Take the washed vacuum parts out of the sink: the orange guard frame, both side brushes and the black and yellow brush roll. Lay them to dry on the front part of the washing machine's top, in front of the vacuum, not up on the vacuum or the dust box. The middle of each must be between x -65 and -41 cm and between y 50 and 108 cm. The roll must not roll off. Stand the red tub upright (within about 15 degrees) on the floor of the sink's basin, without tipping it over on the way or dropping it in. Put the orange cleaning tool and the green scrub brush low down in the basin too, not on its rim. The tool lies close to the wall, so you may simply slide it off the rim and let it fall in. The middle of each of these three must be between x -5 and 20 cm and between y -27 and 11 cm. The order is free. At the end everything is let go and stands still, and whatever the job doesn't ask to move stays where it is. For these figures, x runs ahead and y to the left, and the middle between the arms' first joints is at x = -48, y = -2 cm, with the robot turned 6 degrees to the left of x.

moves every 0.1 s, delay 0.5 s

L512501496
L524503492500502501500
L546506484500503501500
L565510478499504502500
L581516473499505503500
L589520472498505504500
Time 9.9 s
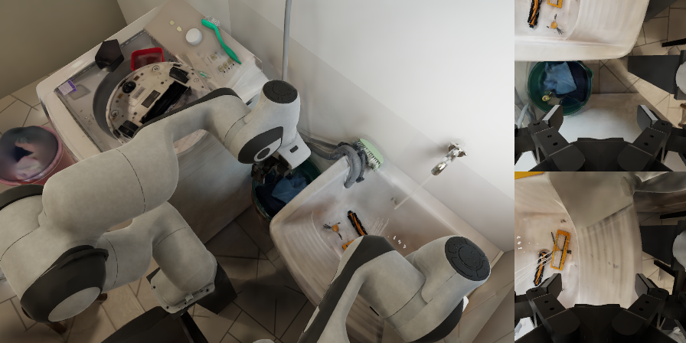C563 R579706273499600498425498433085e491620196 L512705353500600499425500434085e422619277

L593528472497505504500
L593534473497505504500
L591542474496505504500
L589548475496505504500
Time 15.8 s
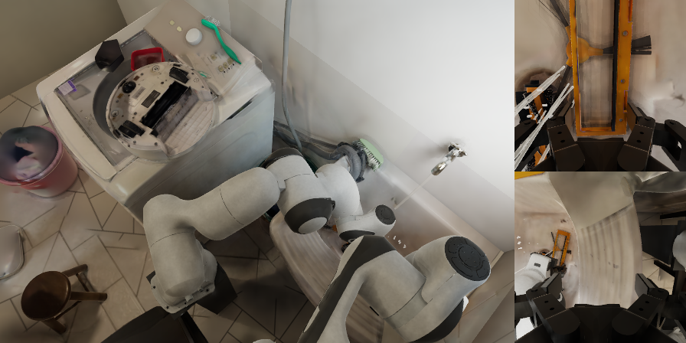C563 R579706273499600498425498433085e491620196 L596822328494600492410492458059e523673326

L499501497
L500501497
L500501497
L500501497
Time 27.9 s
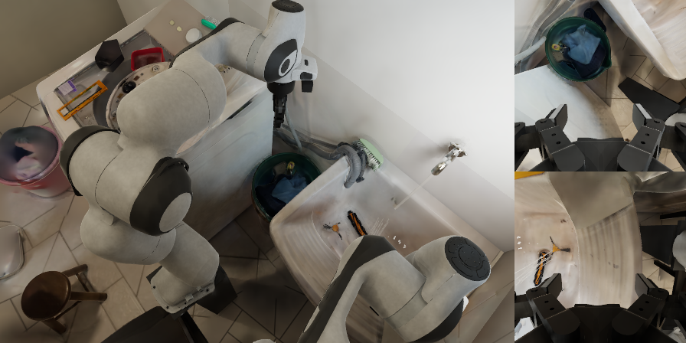C563 R579706273499600498425498433085e491620196 L518695392499599490496490401075e450612302

L557532443498506502500
L558535444498507502500
L558539448498507502500
L558542450498507502500
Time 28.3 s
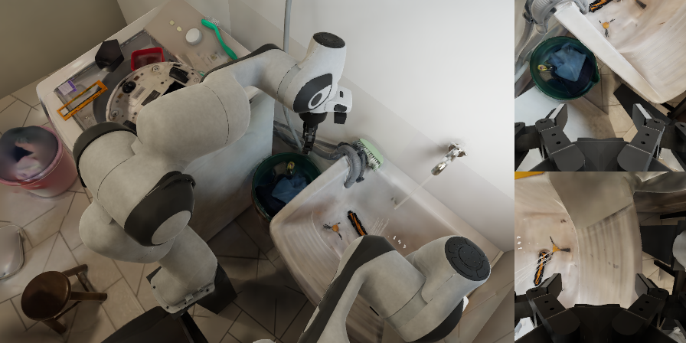C563 R579706273499600498425498433085e491620196 L538701374498599489486489402075e453612301

L556548453498507503500
L555553454498507503500
L551560458498507503500
L548565462499508503500
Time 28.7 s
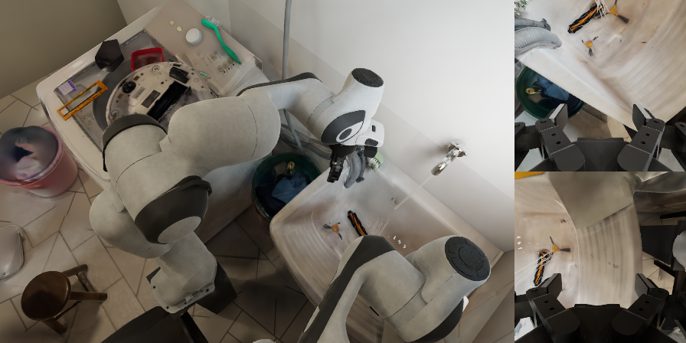C563 R579706273499600498425498433085e491620196 L557711356497599488476487404075e461613304

L544570467500508503500
L541574470501508503500
L539578474501507503500
L537580477501506503500
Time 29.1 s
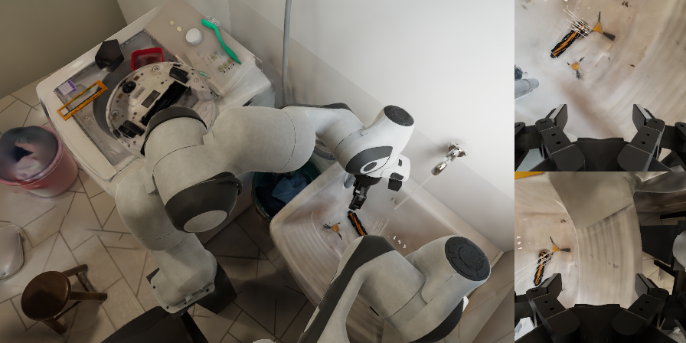C563 R579706273499600498425498433085e491620196 L575725340496599485467484407075e474617310

L537583482502505502500
L537584486502504502500
L536586491503502502500
L535587495504502502500
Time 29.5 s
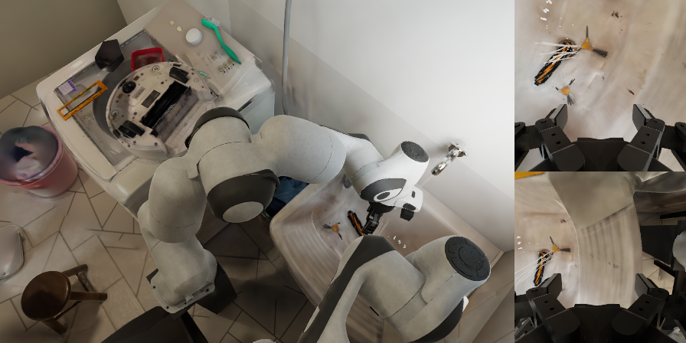C563 R579706273499600498425498433085e491620196 L588746328494598482458481411075e490626317

L532580499504501502500
L530572501504500502500
L525554504505500501500
L521539505505500501500
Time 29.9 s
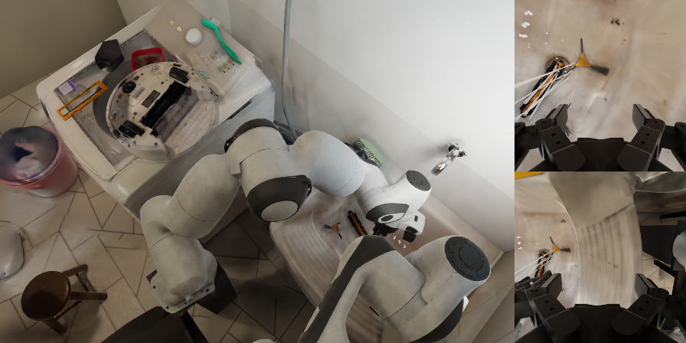C563 R579706273499600498425498433085e491620196 L598771320492598480453479414075e506641322

L515521506506500501500
L510508506506500501500
L505501506506501501500
L502498506506501502500
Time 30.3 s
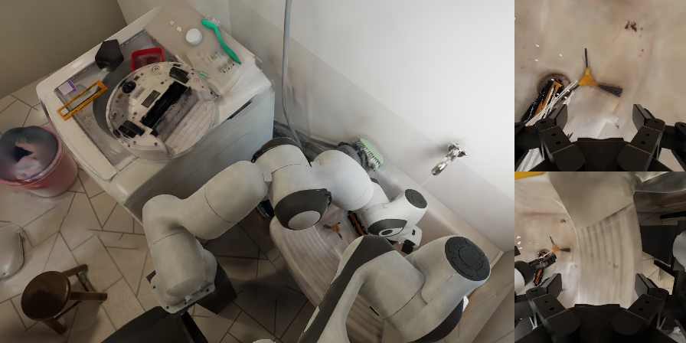C563 R579706273499600498425498433085e491620196 L606794318492597479452477415075e518659324

L500498505505501502500
L499498505505501502500
L498499503504500503500
L497498502503500502500
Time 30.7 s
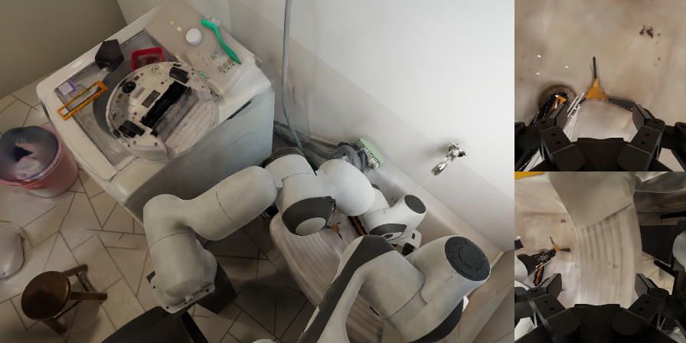C563 R579706273499600498425498433085e491620196 L610802318492597479453478415075e522668323

L497498501
L497498501
L497498501
L498498501
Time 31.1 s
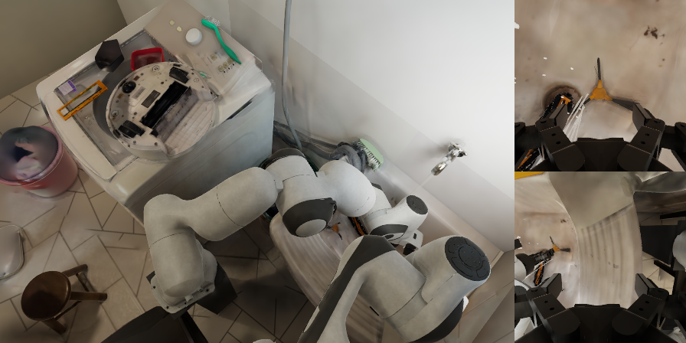C563 R579706273499600498425498433085e491620196 L611802319493598482452480414075e522668323

L498498500
L499497500
L499497499
L499497500
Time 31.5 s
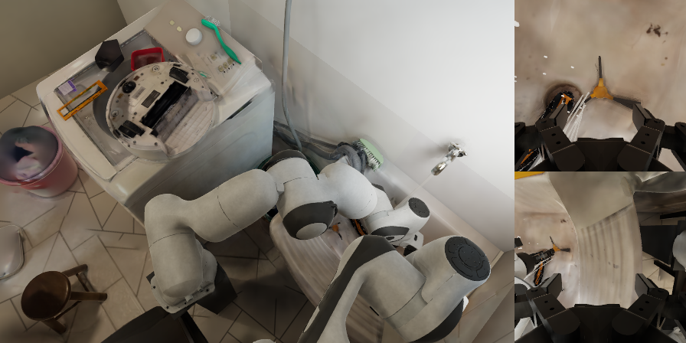C563 R579706273499600498425498433085e491620196 L611803319491598484453482414075e523668322

L499498499
L499498499
L498499499
L498500499
L498500499
L498500499
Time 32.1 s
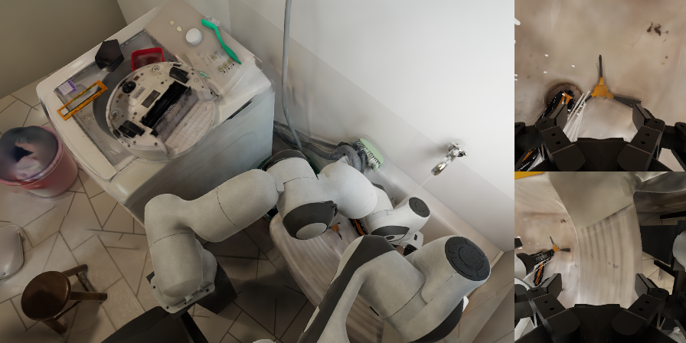C563 R579706273499600498425498433085e491620196 L610802319491598484453482414075e523668322

L498500499
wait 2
L499510498500500500470
L499520496500500500470
L498534495500499500474
L500546493500499499484
L503548493500499498494
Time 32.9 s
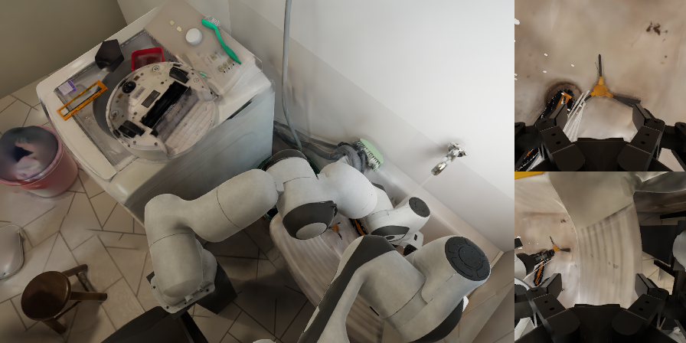C563 R579706273499600498425498433085e491620196 L610802319491598484453481414075e523668322

L507546494
L511540496501499497500
L514534498502499497500
L515529500502499497500
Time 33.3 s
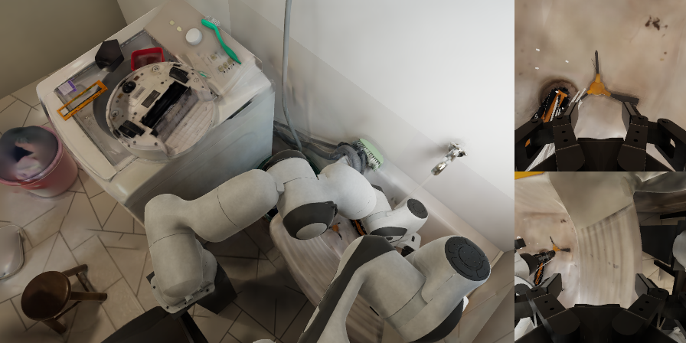C563 R579706273499600498425498433085e491620196 L608805318489598483453480414048e523669322

L514526501502500497500
L514521501502500497500
L514517502502500497500
L514514503502500496500
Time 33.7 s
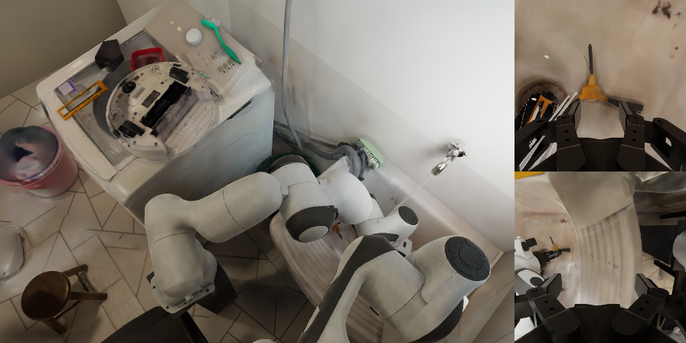C563 R579706273499600498425498433085e491620196 L605815316488598482454478414045e525675322

L514513503502500496500
L513512503502500497500
L512512503502500497500
L510512502502500497500
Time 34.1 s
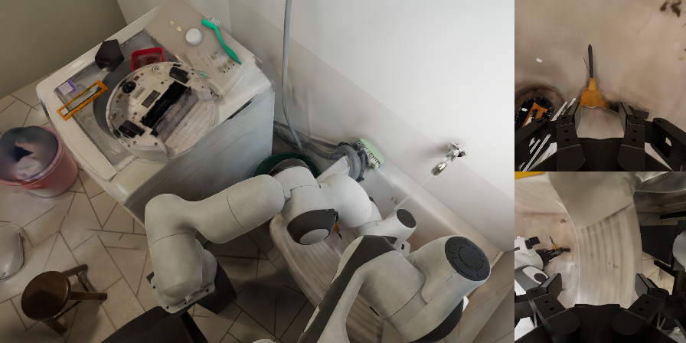C563 R579706273499600498425498433085e491620196 L605819315488598482454478414045e526679321

L508509501
L504507500
L502507500
L500507500
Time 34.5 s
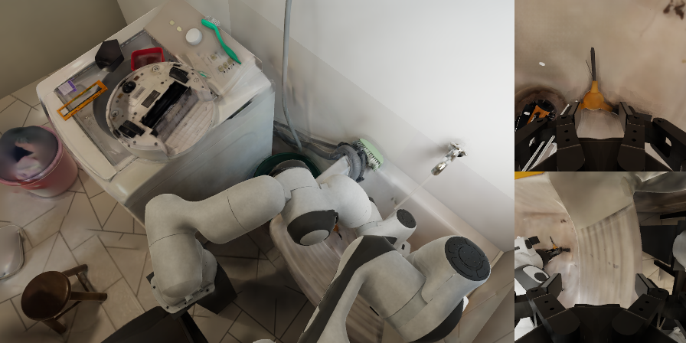C563 R579706273499600498425498433085e491620196 L606820315489598482454479414045e526680321

L500507500
L500507500500499500460
L500507500500499500460
L499507499500499500460
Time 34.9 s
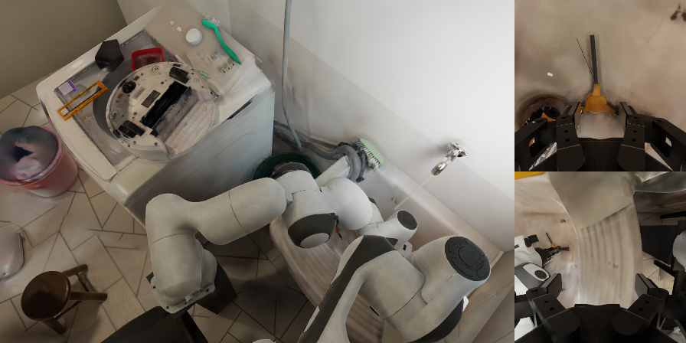C563 R579706273499600498425498433085e491620196 L608821316490598484453481414045e526681320

L497508497499500501469
L496509497499500501478
L496508497499500501478
L496508497499500501478
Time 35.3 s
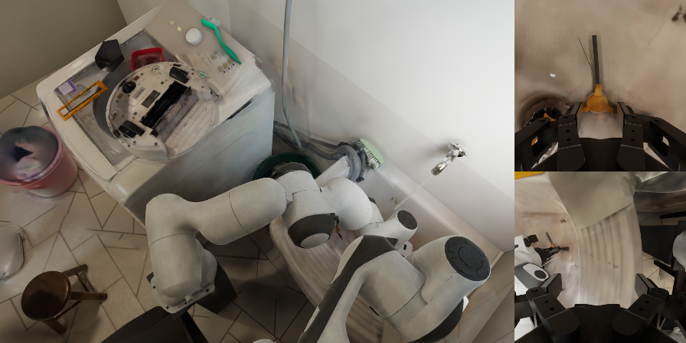C563 R579706273499600498425498433085e491620196 L609821316491598484453482414036e526681320

L496508497
L496508497
L496508497
L496508497
L496508497
L497496499
L498483501
L497460504
L496437507
L487413509
L475398508499500503490
L462392506498499504490
L452391504498499504490
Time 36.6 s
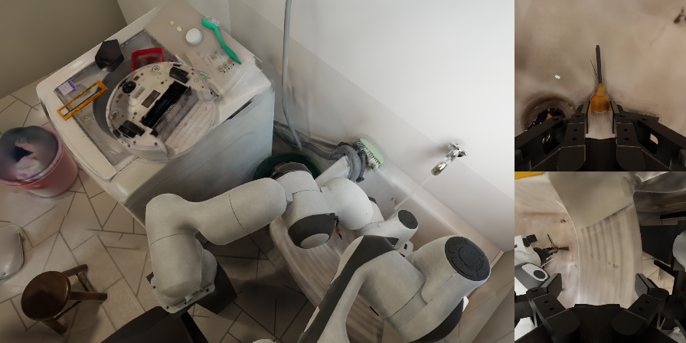C563 R579706273499600498425498433085e491620196 L610820317492598484453482414022e526680320

L444395504497498504490
L440398505498498504490
L437402509498497504490
L436404512499497504490
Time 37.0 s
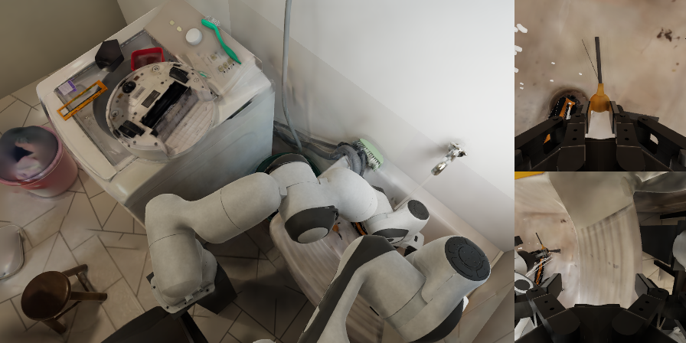C563 R579706273499600498425498433085e491620196 L613802320494599486453485413022e523668320

L435408517499495503490
L434411520500494503490
L431416523500493502490
L428420526500493502490
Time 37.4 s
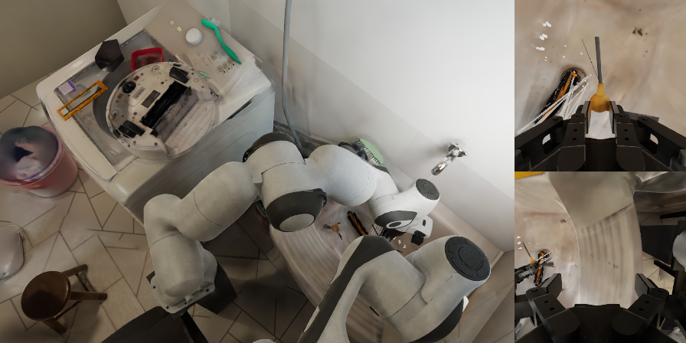C563 R579706273499600498425498433085e491620196 L606773324494599486455485412022e511646320

L424426529500492502490
L420431531501492502490
L416438532501492502490
L414444532500492502490
